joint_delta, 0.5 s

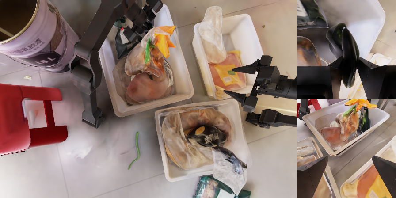R joints 0 71 75 -44 0 -1, 152 -128 287, 32 69 -65, 91 -41 1, 86. L joints 20 123 125 -67 20 -69, 423 170 196, 20 -48 -85, 55 -66 50, 19. Camera 38 197 723, 11 -4 -99, 0 -100 4

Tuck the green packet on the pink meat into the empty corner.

L501505475519512553481
